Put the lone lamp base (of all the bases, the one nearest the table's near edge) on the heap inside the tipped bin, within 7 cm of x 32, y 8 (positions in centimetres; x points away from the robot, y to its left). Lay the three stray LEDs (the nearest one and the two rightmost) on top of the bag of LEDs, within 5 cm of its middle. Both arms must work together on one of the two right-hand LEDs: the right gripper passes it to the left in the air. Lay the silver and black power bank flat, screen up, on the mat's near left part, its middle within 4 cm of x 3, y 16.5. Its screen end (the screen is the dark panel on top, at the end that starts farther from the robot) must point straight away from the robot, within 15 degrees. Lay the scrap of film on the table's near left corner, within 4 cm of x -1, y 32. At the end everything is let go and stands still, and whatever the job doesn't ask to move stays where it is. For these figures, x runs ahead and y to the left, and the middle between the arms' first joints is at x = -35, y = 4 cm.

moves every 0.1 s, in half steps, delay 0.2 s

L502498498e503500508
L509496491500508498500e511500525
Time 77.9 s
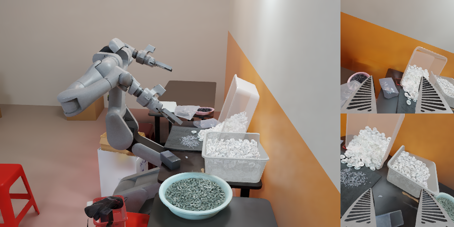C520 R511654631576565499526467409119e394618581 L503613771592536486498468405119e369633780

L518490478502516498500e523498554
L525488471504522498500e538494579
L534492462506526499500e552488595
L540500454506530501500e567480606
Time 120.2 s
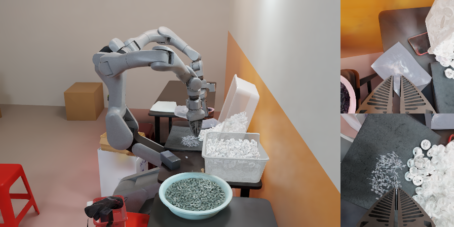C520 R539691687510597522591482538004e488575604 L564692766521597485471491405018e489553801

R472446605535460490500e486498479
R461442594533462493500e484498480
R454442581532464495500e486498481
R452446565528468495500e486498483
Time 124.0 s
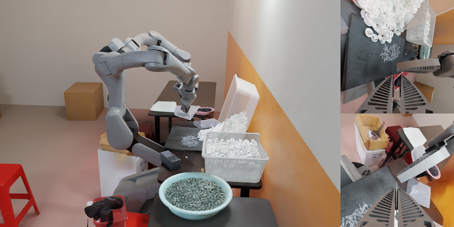C520 R525670718498580561565455561004e483574598 L520665723492560420501420440018e473561817

L501508492
L501508492
L501506492
L501504494
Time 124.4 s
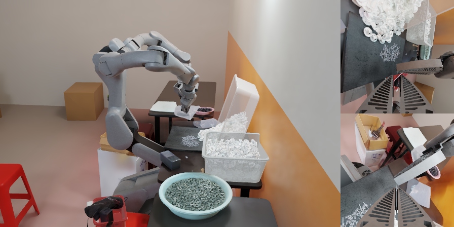C520 R525670718498580561565455561004e483574598 L519666722492560420502420440018e474561816

L502504498502500500495
L502502498502500500495
L502502498500500500494
L502502500500500500495
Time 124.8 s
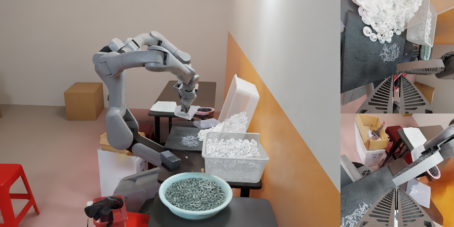C520 R525670718498580561565455561004e483574598 L519667721491560421502420439012e475561816

L504502500500500498495
L504502502502500498495
hold
hold
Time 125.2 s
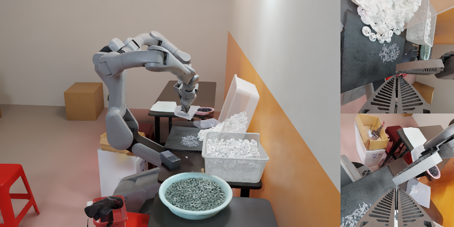C520 R525670718498580561565455561004e483574598 L519667721491560420501420440002e475561816

hold
R500498500500500500515 L502502502500500500507
R500498500500500500515
R500498500500500500510
hold
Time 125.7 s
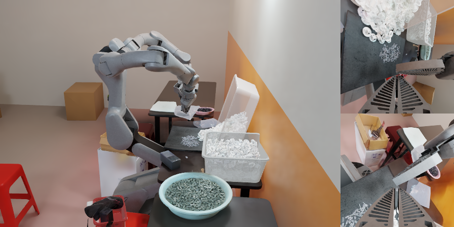C520 R525670718498580561565455561016e483574598 L520667721492560421501421439002e475561816

R500494496
R499492494
R501490494
R501490494
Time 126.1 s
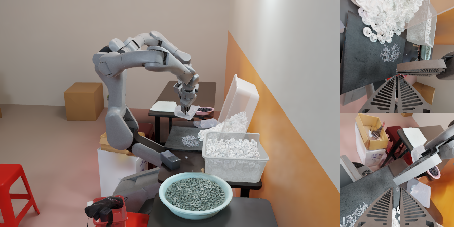C520 R525669717498579561564455561017e483574597 L520667721492560421501421439002e475561816

R499492494
R499492494
R500494496
R500494498 L498498500
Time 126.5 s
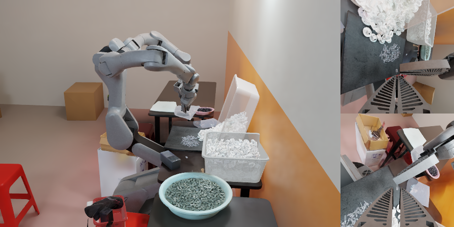C520 R525667716498580561564454561017e482573596 L520667721492560421501420439002e475561816

R500496496 L498496500
R500494496 L498496500
R500494496 L498496502
R500494496 L498496502
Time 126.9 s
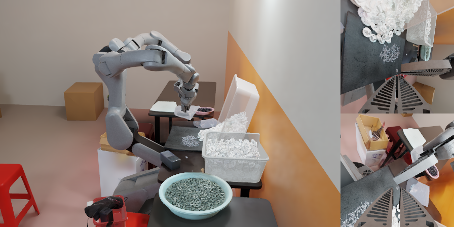C520 R525667716498580561564455561017e481573596 L520667721492560421501420439002e475560816

R500496496
R500496496 L500498502
R500496496 L500498502
R500494496 L498496502
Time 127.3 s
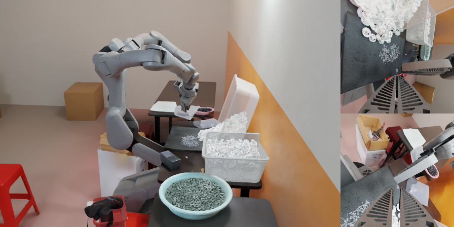C520 R525666715498580561564454561017e481572596 L520666721492560421501420439002e474560816

R500494496 L498496502
R500494496 L500494500
R500496496 L500496500
hold
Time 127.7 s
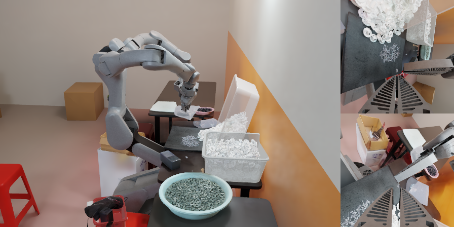C520 R525665714498580561564454561017e480572595 L520666722492561421501421439002e474560816

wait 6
L507510511506500499500e508496495
L530540543520500500500e524488481
L559572585540500500500e548480461
L580594617554500499500e568476439
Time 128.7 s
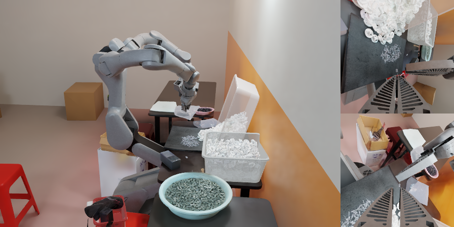C520 R525665714498580561565455561017e480572595 L523668725492565424501424435002e477559813

L598596631562502498500e580480420
L613582625566506495500e589492403
L613566603566508493500e588504391
L605550570560510494500e579516386
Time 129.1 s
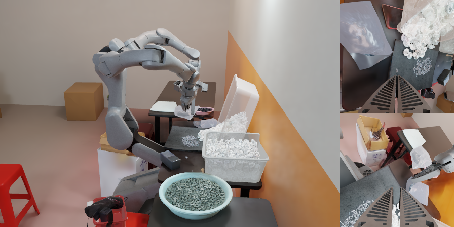C520 R525665714498580561565455561017e480572595 L547687754495593463499463407002e492556797

L596534535550512493500e569528387
L575528509538512494500e552532398
L553522491528510495500e536530420
L529514485516506498500e521522450
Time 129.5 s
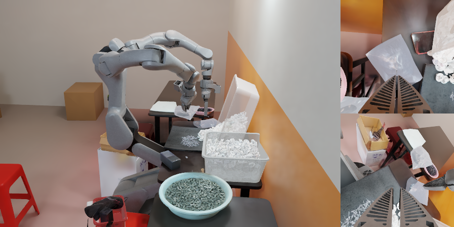C520 R525665714498580561565455561017e480572595 L565692762499600493492493401002e503559781

L507510489506502501500e510512477
L500506496
L498504496
L498502496
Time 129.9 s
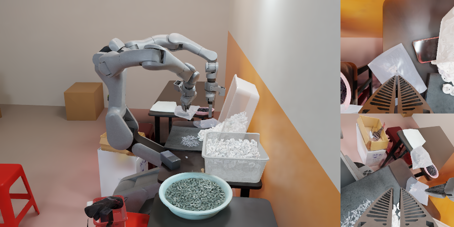C520 R525665714498580561565455561017e480572595 L569693760500600500491500400002e507562773

L497502494
L497502494
L500502496
hold
hold
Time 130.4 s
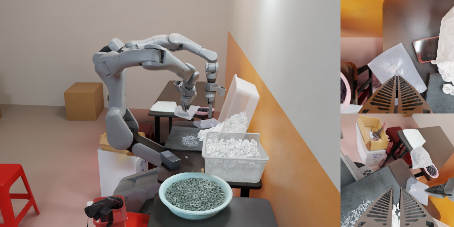C520 R525665714498580561565455561017e480572595 L568694760499600500490500400002e507562772

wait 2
L500508500
L500514500
L502510502
L504508502
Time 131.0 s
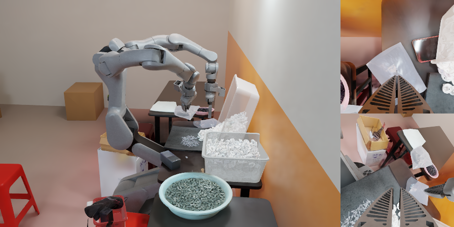C520 R525665714498580561565455561017e480572595 L568695760499600500490500400001e507563772

L504508502
L504508502500500498517
L504506502500502498517
L502504502500500498510
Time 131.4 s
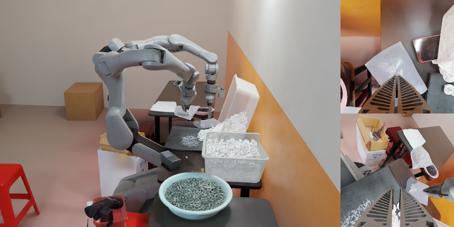C520 R525665714498580561565455561017e480572595 L568696760499600500490500400008e507564772

hold
L502488504
L502474504
L500478504
